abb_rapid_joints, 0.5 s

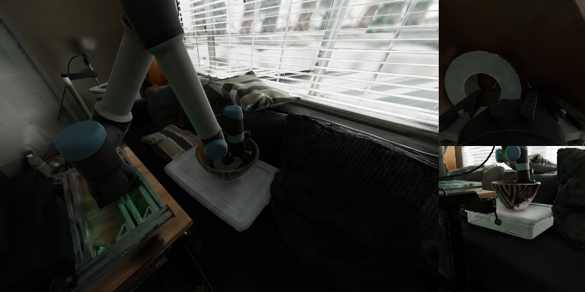R joints -215 -51 124 -168 -93 -55, 481 -190 350, 4 -10 -99, 34 -93 10, 56. Camera 40 -546 905, 53 59 -61, 72 -70 -6
MoveAbsJ [-215.0,-50.6,124.0,-168.5,-93.3,-55.3], vmax, fine, tool0;
g_MoveTo 55.9;

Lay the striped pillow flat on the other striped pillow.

MoveAbsJ [-215.5,-67.5,123.8,-149.9,-90.8,-54.8], vmax, fine, tool0;
g_MoveTo 56.1;
